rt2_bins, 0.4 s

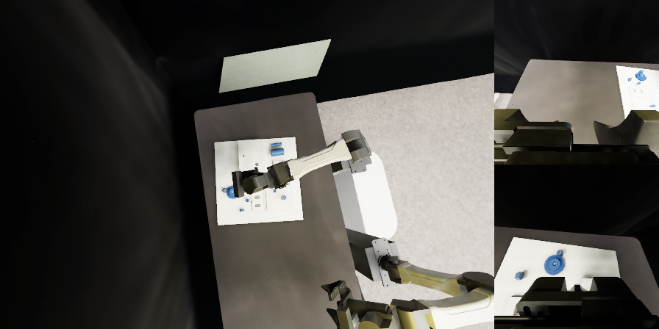R 523 -226 94, 64 -23 -73, -9 -97 23, 9. L 332 244 223, 74 -2 -67, -1 -100 2, 73. Camera 520 -124 1058, -2 -16 -99, -98 20 -1

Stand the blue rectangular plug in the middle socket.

0 119 168 119 117 136 126 255 128 128 128 128 128 128 4
